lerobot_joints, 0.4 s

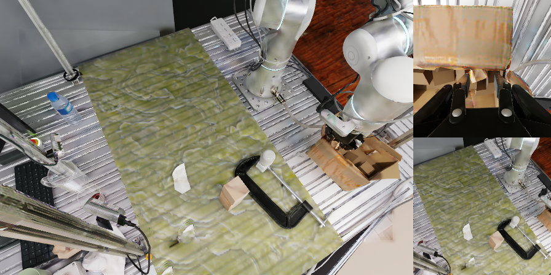R joints 50 -9 41 125 15 40 70, 405 -13 152, -3 28 -96, -98 -18 -2, 37. Camera 499 -614 894, -38 25 -89, 48 88 4
{"j1.pos": 49.5, "j2.pos": -8.8, "j3.pos": 40.9, "j4.pos": 125.5, "j5.pos": 14.9, "j6.pos": 39.8, "j7.pos": 69.7, "grip.pos": 39}

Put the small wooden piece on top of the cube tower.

{"j1.pos": 50.8, "j2.pos": -11.4, "j3.pos": 40.8, "j4.pos": 126.4, "j5.pos": 13.5, "j6.pos": 42.8, "j7.pos": 71.0, "grip.pos": 38}
